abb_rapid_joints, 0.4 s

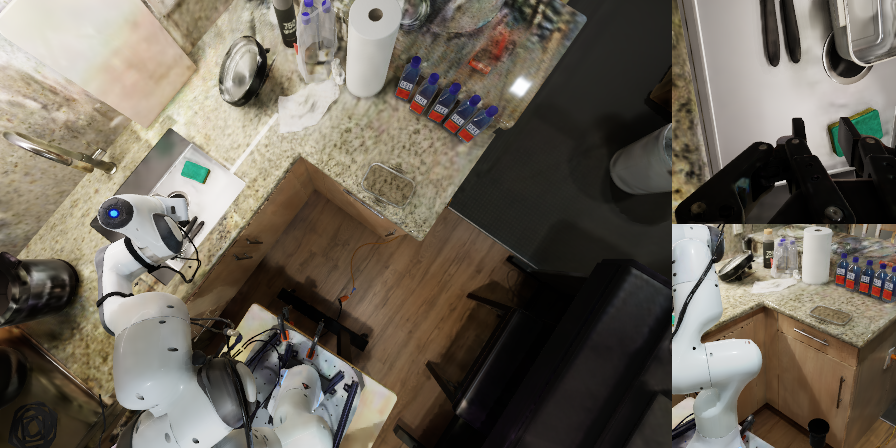R joints 52 33 11 -94 0 141 69, 335 674 225, 1 28 -96, 13 95 28, 28. Camera 503 132 1082, 8 6 -99, 51 -86 -1
MoveAbsJ [52.4,33.2,11.3,-93.7,0.5,141.2,69.5], vmax, fine, tool0;
g_MoveTo 27.5;

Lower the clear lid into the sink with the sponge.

MoveAbsJ [46.6,21.7,5.7,-110.4,3.9,146.1,75.8], vmax, fine, tool0;
g_MoveTo 27.9;
